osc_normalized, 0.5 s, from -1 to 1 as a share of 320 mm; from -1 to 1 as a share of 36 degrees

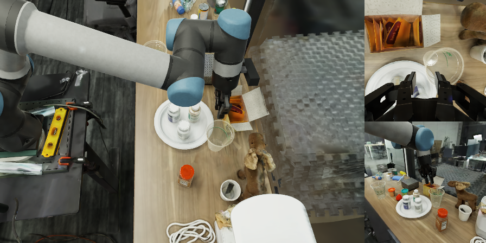R 699 -36 154, 0 -26 -97, 0 -97 26, 32. Camera 535 -404 827, 6 44 -89, 100 -7 3

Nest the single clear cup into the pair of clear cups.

[-0.003, -0.032, -0.112, 0.000, 0.000, 0.000, 0.24]
